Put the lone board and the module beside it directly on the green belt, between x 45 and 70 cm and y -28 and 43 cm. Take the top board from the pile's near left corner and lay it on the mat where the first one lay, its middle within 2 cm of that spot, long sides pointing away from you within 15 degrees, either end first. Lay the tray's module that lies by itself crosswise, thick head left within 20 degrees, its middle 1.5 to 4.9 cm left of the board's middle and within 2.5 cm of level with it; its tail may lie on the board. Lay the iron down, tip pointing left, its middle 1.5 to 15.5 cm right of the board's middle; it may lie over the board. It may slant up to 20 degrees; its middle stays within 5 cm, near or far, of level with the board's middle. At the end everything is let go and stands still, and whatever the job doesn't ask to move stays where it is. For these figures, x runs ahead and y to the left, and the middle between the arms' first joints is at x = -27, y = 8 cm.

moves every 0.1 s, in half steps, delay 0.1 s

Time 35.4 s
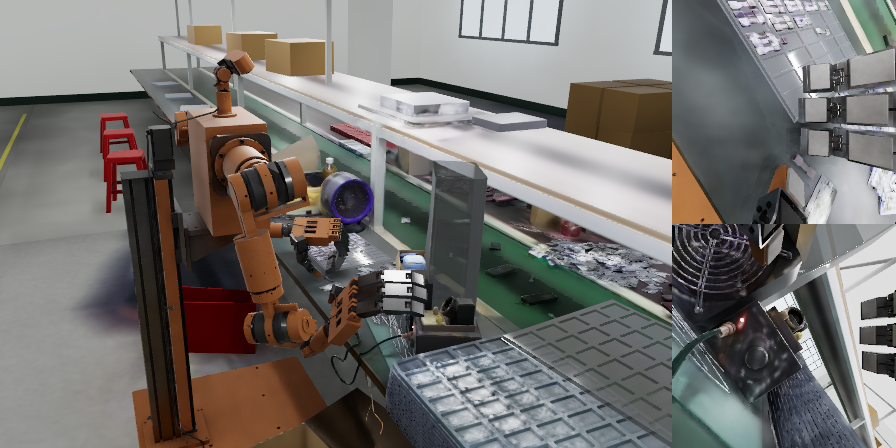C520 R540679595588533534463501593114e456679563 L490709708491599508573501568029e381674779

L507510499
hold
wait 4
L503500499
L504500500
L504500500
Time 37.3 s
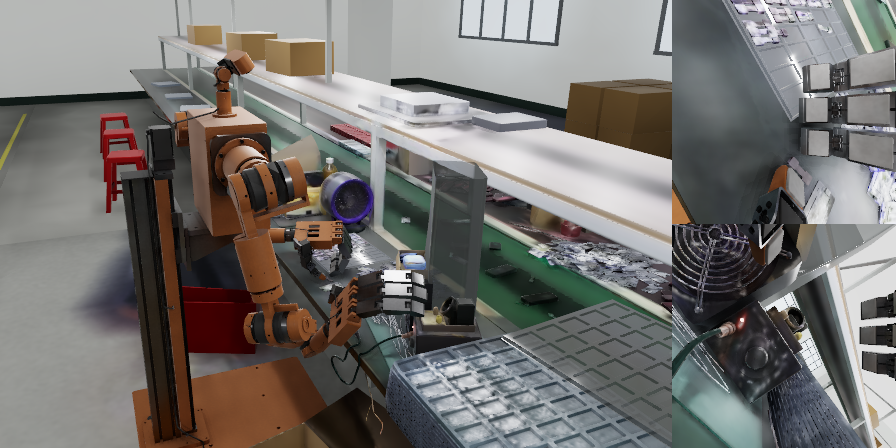C520 R540679595588533534463501593114e456679563 L493711708493599508571499571029e383675775

L500500500
L500500500
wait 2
L501502496
L502504494
L501506496500500500493
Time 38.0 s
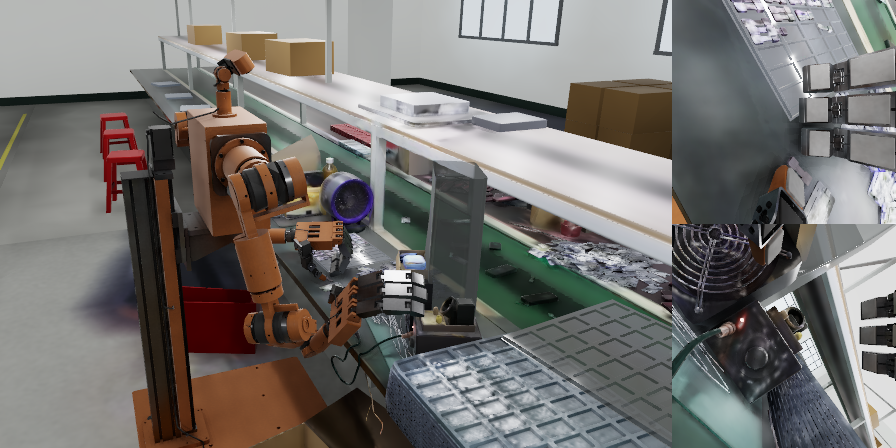C520 R540679595588533534463501593114e456679563 L493712708493599508571499571029e384675775

L501508498500500500493
L500506500
L500504500
L500506500
L499506502
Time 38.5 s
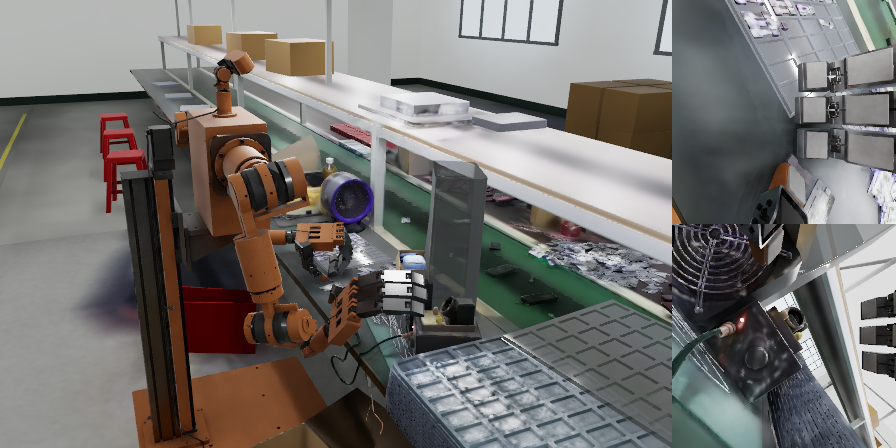C520 R540679595588533534463501593114e456679563 L494713707493600507570500571021e384675774

L501502503502500501494
L500502500501500503494
hold
hold
hold
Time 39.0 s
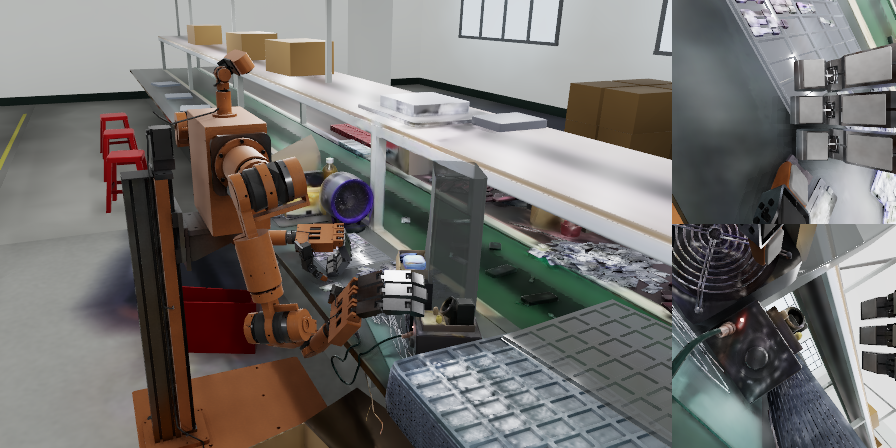C520 R540679595588533534463501593114e456679563 L494713706492599507571500571015e384675774

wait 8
L499500502
L499502502497502503500
L498502499493504506500
L492502499492506510500
L488504497490508509500
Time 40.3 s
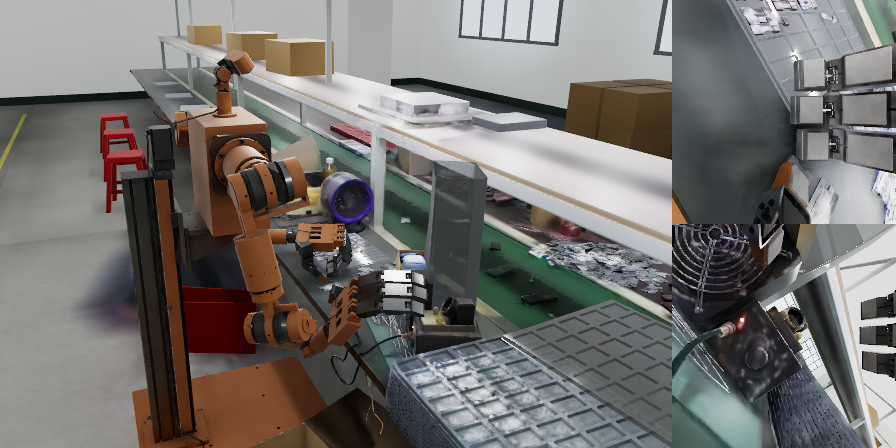C520 R540679595588533534463501593114e456679563 L493713706490599505572504569015e384675776

L484504496493510508500
L480502496495514507500
L476500495497516503500
L474502494499516502500
L473502493500516500500
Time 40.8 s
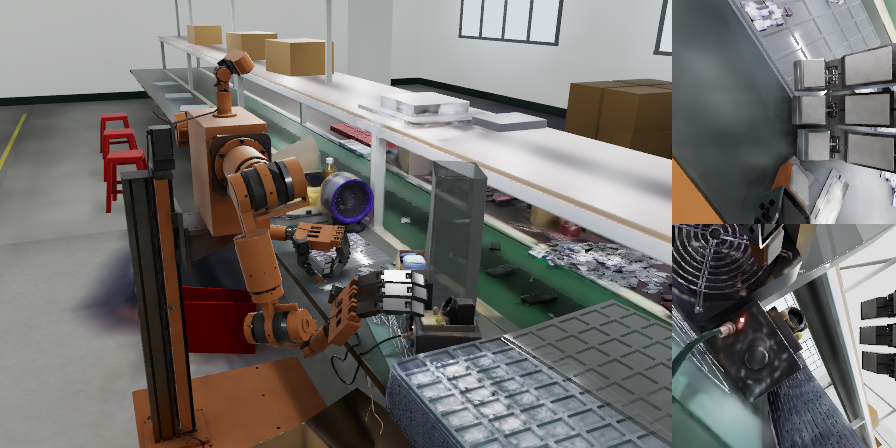C520 R540679595588533534463501593114e456679563 L489714706485599502579511561015e383673784

L471500492500516500500
L471500492500516500500
L470500490500514500500
L471500491502510501500e488492514
L471500491499508502500
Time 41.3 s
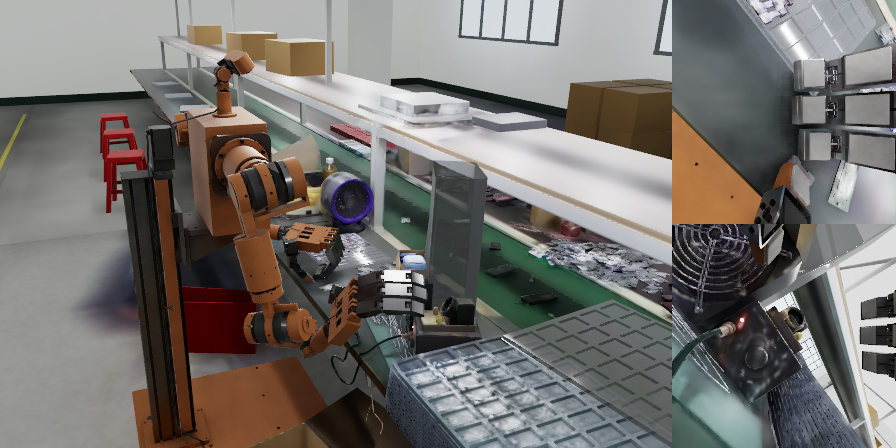C520 R540679595588533534463501593114e456679563 L481714703486599504586510550015e382670792

L473500493
L474500494
L479500494
L483500495
L489500496
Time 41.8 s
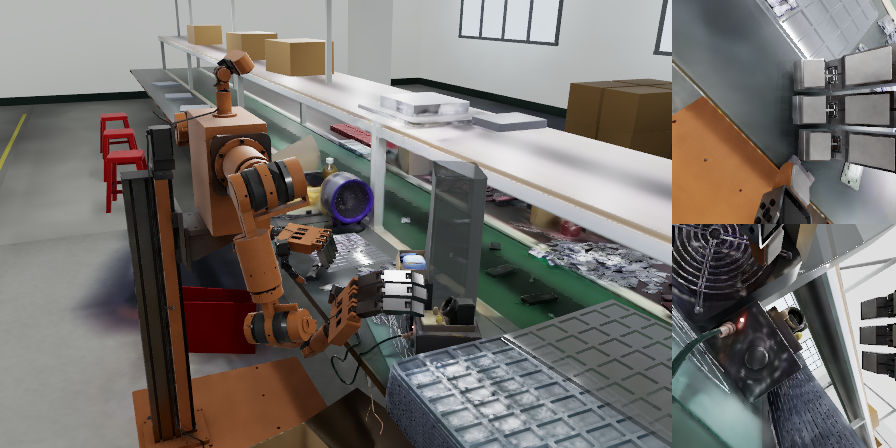C520 R540679595588533534463501593114e456679563 L475714701485599504587511547015e379669793

L493500497
L496498499
L496496499
L497496501500502500507
L498494499500502500508
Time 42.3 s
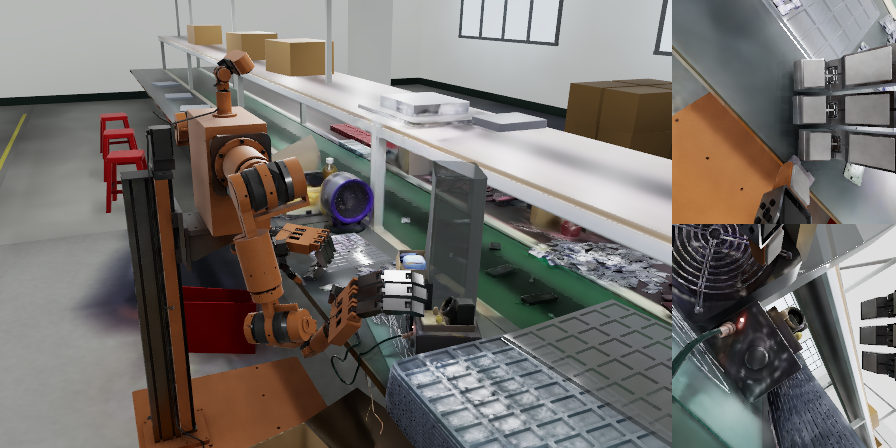C520 R540679595588533534463501593114e456679563 L474714701486599504587511547017e378669793

L500494500500500500509
L500496500499500502506
L498494499
L498492499
L498490499
